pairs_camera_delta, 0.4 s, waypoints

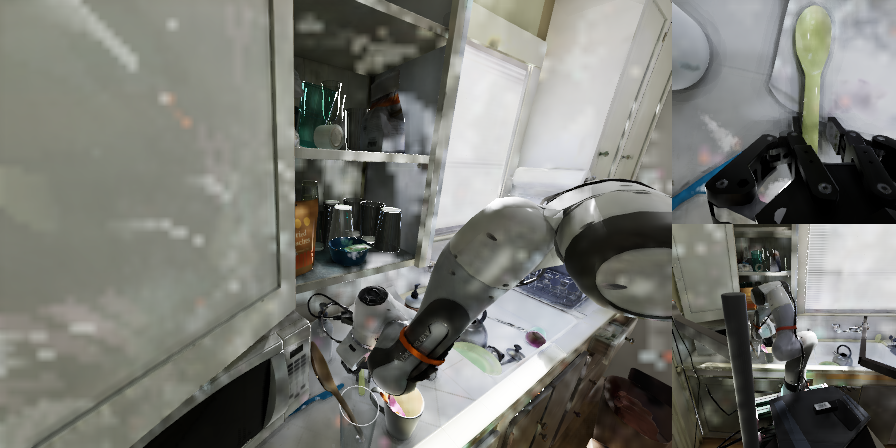R 81 462 709, -2 87 50, 100 6 -7, 32. Camera 827, 4 -96 -27

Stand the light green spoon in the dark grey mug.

position x=-2 y=+2 z=-2 rotation rx=-1.2 ry=-0.3 rz=+0.6 grip=-32
